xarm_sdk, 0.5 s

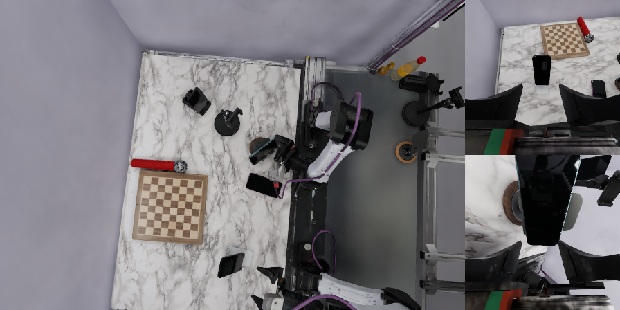R 153 -197 72, 72 -46 -52, 39 -36 85, 87. L 227 288 241, 92 -10 -38, -11 -99 -1, 87. Camera 333 -54 1054, 1 -8 -100, -100 -8 0
right.set_servo_cartesian([153.5, -197.0, 72.3, 121.6, -4.7, 54.9])
right.set_gripper_position(850)
left.set_servo_cartesian([226.5, 287.7, 240.8, -178.5, -67.7, -7.6])
left.set_gripper_position(849)

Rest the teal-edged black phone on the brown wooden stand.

right.set_servo_cartesian([136.4, -164.4, 96.3, 122.8, -6.8, 51.9])
left.set_servo_cartesian([226.5, 287.8, 240.8, -178.5, -67.7, -7.5])
left.set_gripper_position(847)
